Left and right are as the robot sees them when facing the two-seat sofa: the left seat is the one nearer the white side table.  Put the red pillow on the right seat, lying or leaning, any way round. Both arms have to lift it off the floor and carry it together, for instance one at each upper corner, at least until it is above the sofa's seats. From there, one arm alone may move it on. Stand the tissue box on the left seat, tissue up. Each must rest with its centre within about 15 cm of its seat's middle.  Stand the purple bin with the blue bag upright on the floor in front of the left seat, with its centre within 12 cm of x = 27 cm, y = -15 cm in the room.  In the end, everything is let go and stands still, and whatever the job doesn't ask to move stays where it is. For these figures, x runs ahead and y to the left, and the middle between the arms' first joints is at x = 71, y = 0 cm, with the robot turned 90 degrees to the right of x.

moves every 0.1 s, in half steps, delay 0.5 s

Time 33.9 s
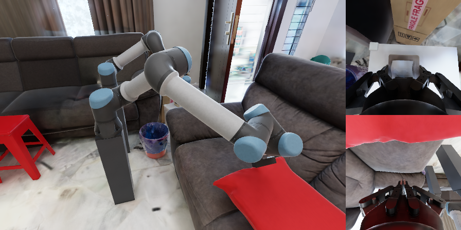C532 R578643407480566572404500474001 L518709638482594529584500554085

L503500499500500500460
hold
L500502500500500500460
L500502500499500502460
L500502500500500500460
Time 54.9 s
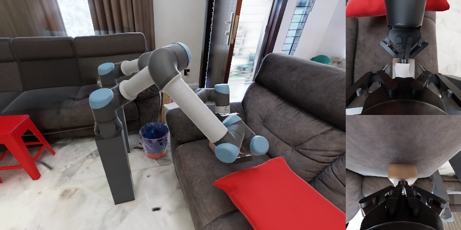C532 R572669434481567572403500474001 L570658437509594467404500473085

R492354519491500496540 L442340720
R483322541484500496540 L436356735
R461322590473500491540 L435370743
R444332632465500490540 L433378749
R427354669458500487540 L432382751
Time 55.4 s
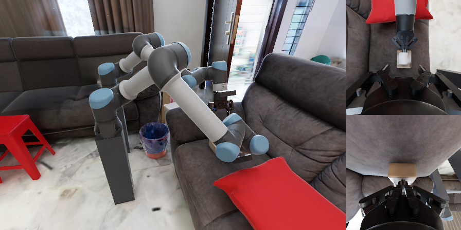C532 R571666434480566572404500474001 L566633453509594467404500473085

R417372693454500485540 L431384753
R405388705452500485529 L427386751500498500500
R396400710451498482529 L425388750
R379414705452496480519 L417390749501492503500
R363424701454494481505 L411392749503488503500
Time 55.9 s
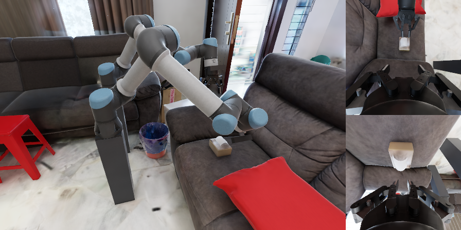C532 R567644443481573566404499474035 L558612487510594467404500473085

R343440688459490479500 L402396745504480506500
R326452677462486478500 L394398744504474506500
R307470659466482477500 L382402739506468507500
R294484645470478479500 L372406737507462509500
R282498625474474479500 L361412733509454510500
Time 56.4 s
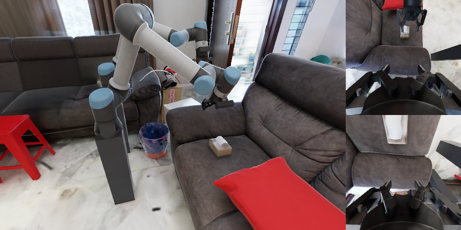C532 R553629474486588545404499473070 L548595524510594467404500472085

R273510610479472478500 L354416730510448513500
R266522596482470480500 L344422723512440513500
R262532584484468481500 L336424720513436516500
R261538577487466479500 L328430715515428517500
R259542572489466480500 L318434711515422517500
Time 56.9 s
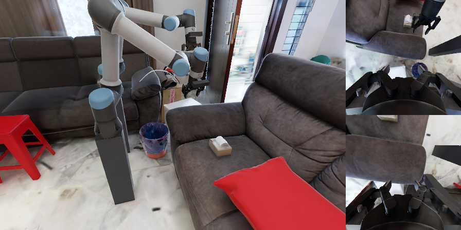C532 R526624500493596526406502465070 L533580560511595471409498459085

R262556569491466481500 L312438706516416519500
R267568569490466483500 L305442701518412520500
R281598566492468484500 L307446691518412520500
R296622566491472485500 L310448684518414520500
R327656559493476486500 L330454662514422519500
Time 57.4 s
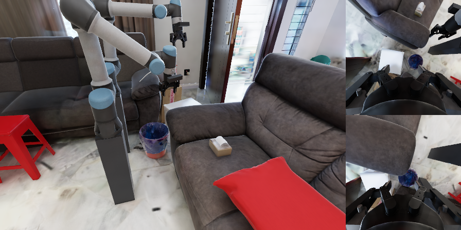C532 R491628515499599515414507450070 L510568594511598481426495433085

R352684556494480489500 L347460642513432516500
R390708548497486492500 L379466610510446513500
R420726543498490495500 L407474585507458509500
R446738536500494496500 L437480554506472507500
R466748531 L460486533503482503500
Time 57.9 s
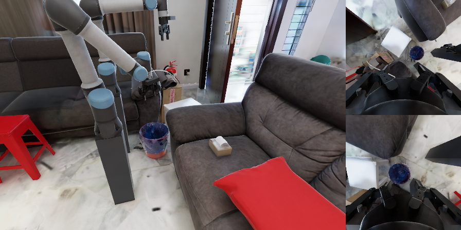C532 R457641526505599510424510436070 L483560624506600493463496407085

R477748530 L475490518502490501500
R484746528 L485494509
R488724523 L491496505
R491700522 L492496503
R493658517 L495496502
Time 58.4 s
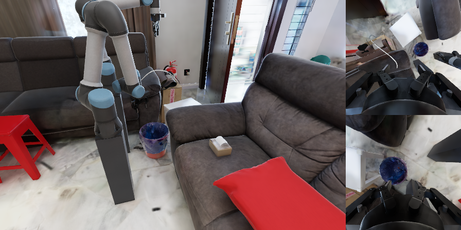C532 R441672534508599508430511430070 L466556640501600499489499401085

R496622516 L496498500
R499580513
R501548509
R503524508
R504510506
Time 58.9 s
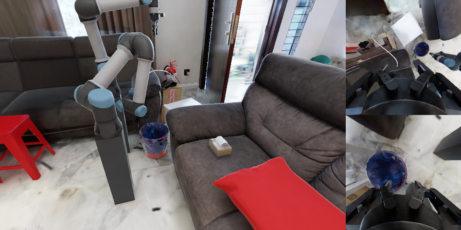C532 R438710538508599508430512430070 L464555642500600500492500400085

R504504506
R504500506
R504500506
R502498505
R503498503
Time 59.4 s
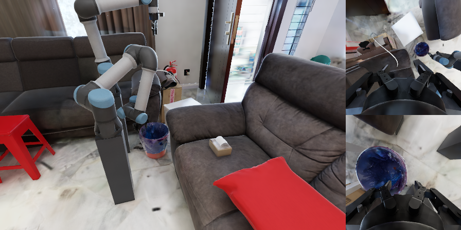C532 R438720538508599508430512430070 L464554642501600500493500400085

hold
hold
hold
R500512500
R500524500
